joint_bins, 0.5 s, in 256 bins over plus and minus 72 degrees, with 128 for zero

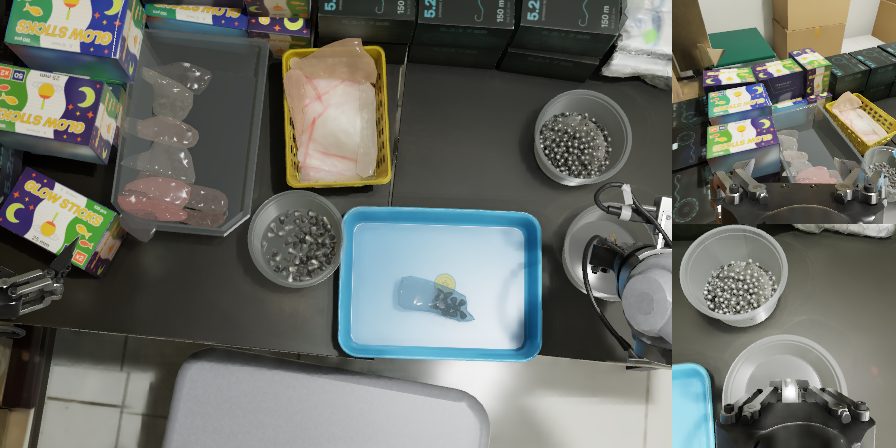R joints -7 26 -71 101 108 -17 38, 416 -309 37, 34 0 -94, 0 -100 0, 13. L joints 121 -71 -71 -137 -26 30 31, 292 328 269, 77 -21 -60, -27 -96 -1, 88. Camera 157 -4 1268, 18 3 -98, 17 -98 0

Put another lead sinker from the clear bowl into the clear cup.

136 125 131 146 132 118 140 37 128 128 128 128 128 128 128 255
